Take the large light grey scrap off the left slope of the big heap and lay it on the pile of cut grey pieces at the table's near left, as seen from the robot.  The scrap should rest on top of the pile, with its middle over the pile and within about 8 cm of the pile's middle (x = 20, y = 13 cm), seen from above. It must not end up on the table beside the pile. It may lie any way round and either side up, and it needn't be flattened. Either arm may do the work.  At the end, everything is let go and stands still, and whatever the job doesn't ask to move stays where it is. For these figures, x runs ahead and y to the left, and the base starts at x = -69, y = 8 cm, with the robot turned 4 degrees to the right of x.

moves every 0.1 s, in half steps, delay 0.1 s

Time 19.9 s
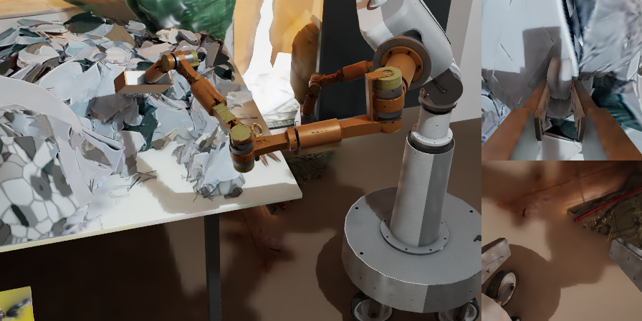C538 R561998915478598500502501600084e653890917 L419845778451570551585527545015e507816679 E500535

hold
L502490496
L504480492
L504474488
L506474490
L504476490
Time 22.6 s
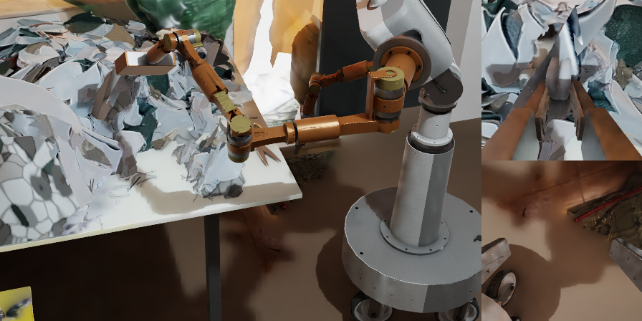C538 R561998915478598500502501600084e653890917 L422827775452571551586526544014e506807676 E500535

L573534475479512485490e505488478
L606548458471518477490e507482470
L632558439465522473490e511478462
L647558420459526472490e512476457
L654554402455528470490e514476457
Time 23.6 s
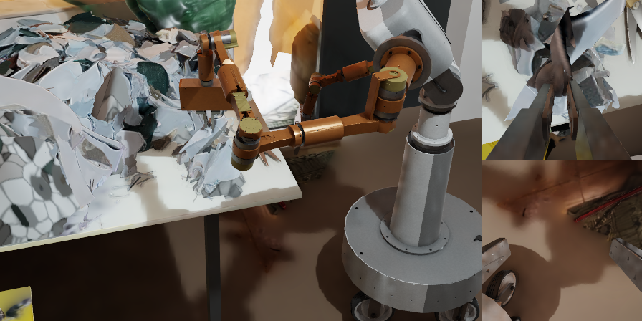C538 R561998915478598500502501600084e653890917 L485848736505600502600495496009e512797659 E500535

L517502483494504496492e502498494
hold
hold
hold
hold
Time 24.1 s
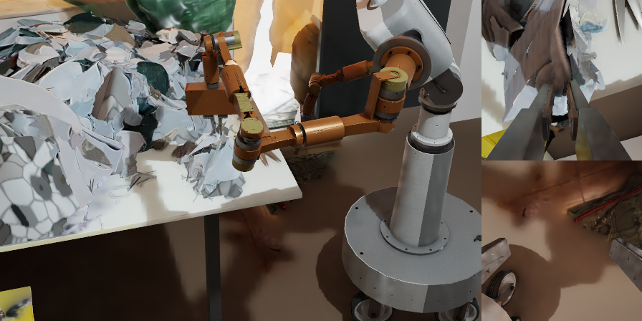C538 R561998915478598500502501600084e653890917 L490848731508600496599492493009e512797658 E500535

L506506500
L510512498
L510512496
L510510496
L510510498
L508510498
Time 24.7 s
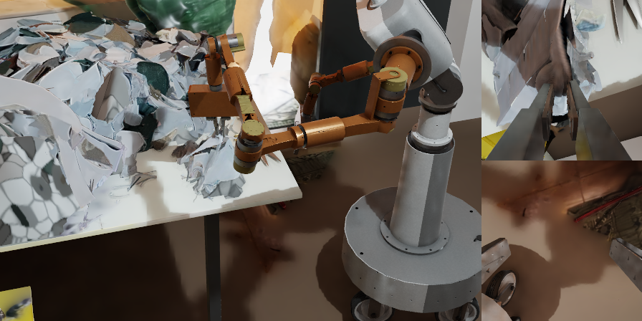C538 R561998915478598500502501600084e653890917 L492850731508600496599492492009e513797656 E500535

L506510498
L506508498
L506506498
L506506498
L504506498
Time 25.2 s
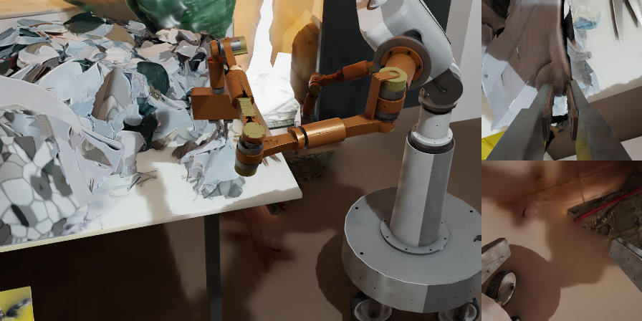C538 R561998915478598500502501600084e653890917 L494852730508600496599492492009e514798655 E500535

L504506500
L504506500
L504504498
L504504498
L502504500
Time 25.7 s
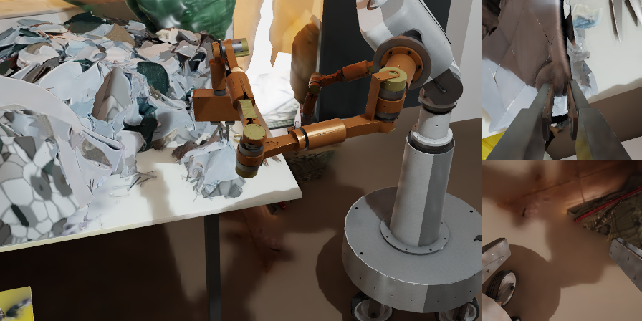C538 R561998915478598500502501600084e653890917 L495853730508600496599492492009e514799655 E500535

L502504500
L504504498
L504504498
L502504500
L502504500
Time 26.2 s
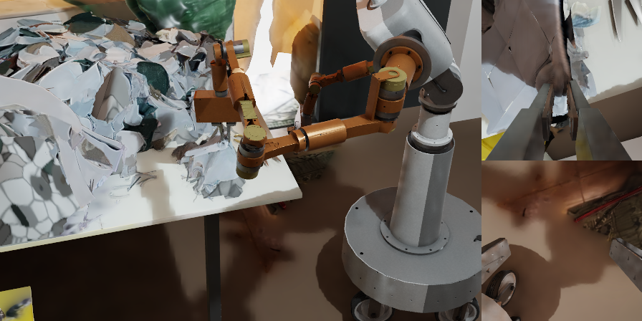C538 R561998915478598500502501600084e653890917 L496854730508600496599492492009e514800654 E500535

L504504498
L504506498
L502504500
hold
hold
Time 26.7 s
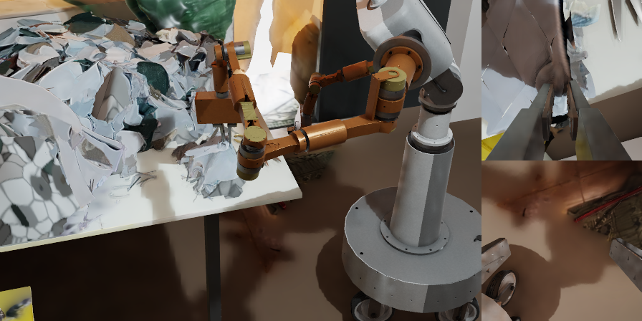C538 R561998915478598500502501600084e653890917 L496854729508600496599492493009e515800654 E500535

hold
hold
L500500500500500500537
L500500500500500500537
L500502500500500500521
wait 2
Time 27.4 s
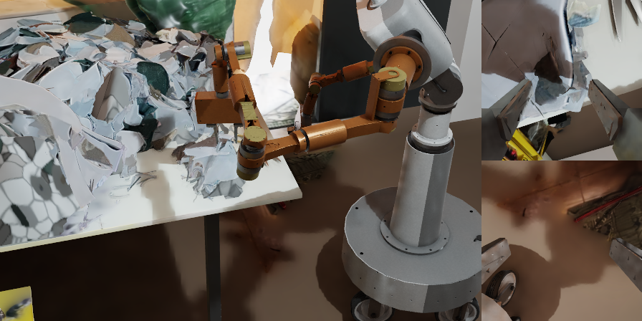C538 R561998915478598500502501600084e653890917 L496854729508600496599492493045e514800654 E500535

hold
hold
hold
L498488498
L496476498
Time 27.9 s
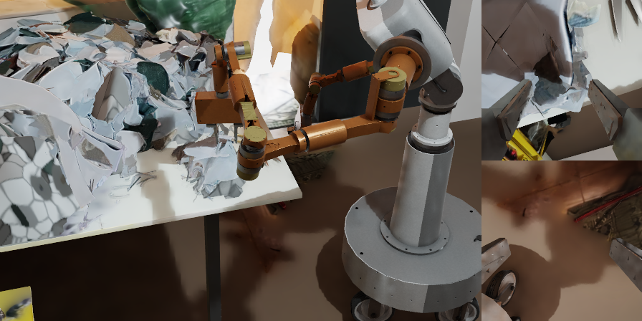C538 R561998915478598500502501600084e653890917 L496854729508600496599492493045e514800654 E500535

L496476498
L496474500
L496472500
L496472498
L496474498
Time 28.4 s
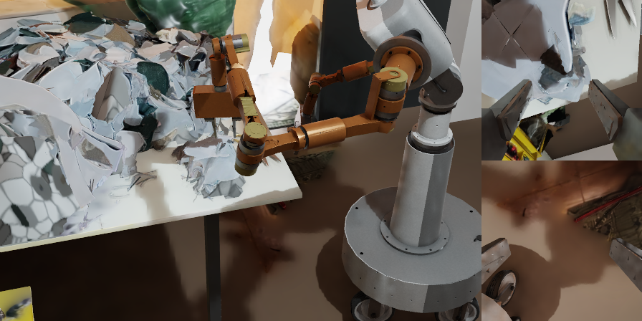C538 R561998915478598500502501600084e653890917 L495848728508600496599492494045e514797654 E500535

L496478500
L496478500
L496474498
L494472498
L494474500
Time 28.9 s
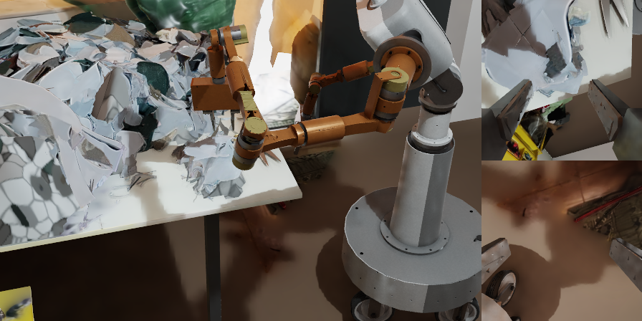C538 R561998915478598500502501600084e653890917 L494841728508600496599492494045e514793655 E500535

L496474500
L496472498
L496472498
L496478500
L498490500
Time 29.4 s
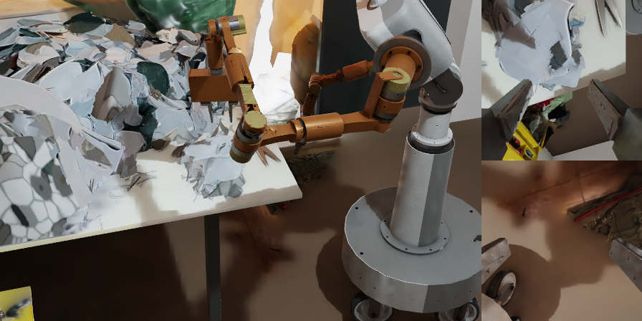C538 R561998915478598500502501600084e653890917 L493834727508600496599492494045e513790656 E500535

hold
hold
hold
hold
hold
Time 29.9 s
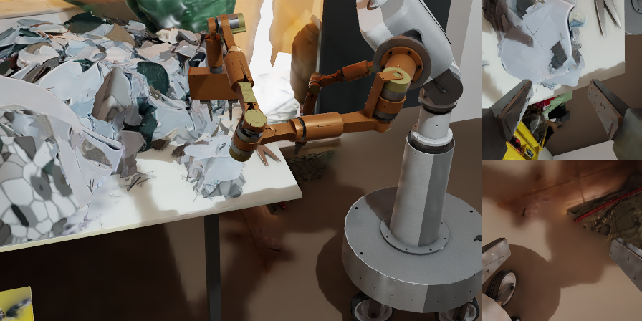C538 R561998915478598500502501600084e653890917 L493833727508600496599492494045e513789656 E500535

hold
hold
hold
hold
hold
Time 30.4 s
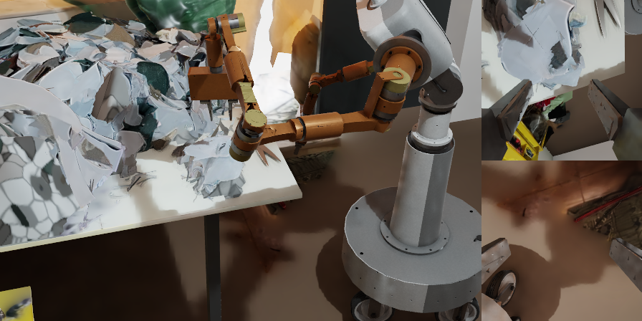C538 R561998915478598500502501600084e653890917 L493833728508600496599492494045e513789656 E500535

hold
hold
hold
hold
hold
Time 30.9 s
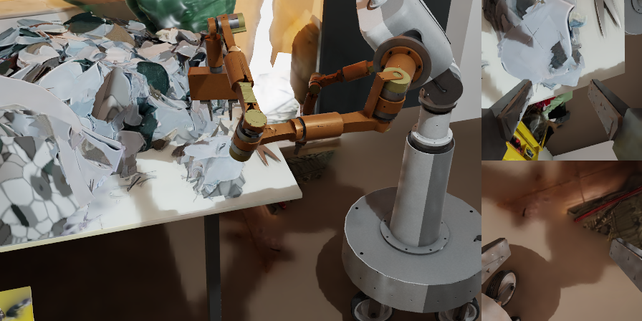C538 R561998915478598500502501600084e653890917 L493833728508600496599492494045e513789656 E500535

done
